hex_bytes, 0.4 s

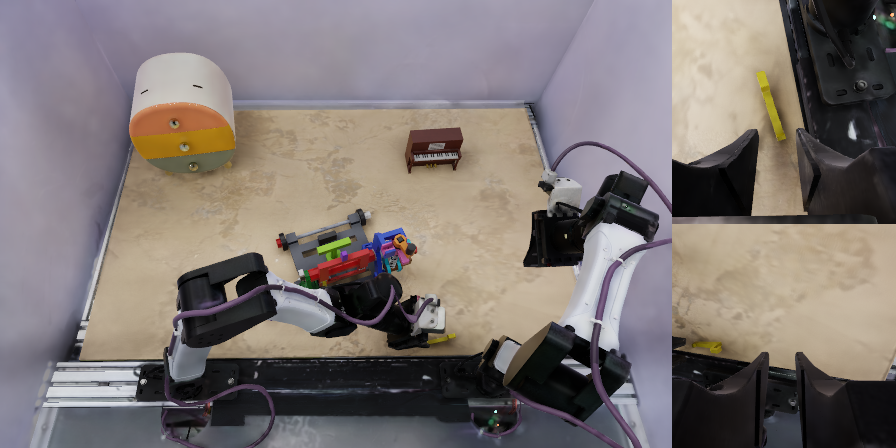R 387 784 361, -18 90 39, 98 14 12, 22. L 190 917 248, 89 44 -12, -13 -2 -99, 31. Camera 966, 0 87 49, 100 0 0

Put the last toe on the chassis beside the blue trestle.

8027FD7F77F980A7FBC3B8017F97FA7F980E7FBA4E
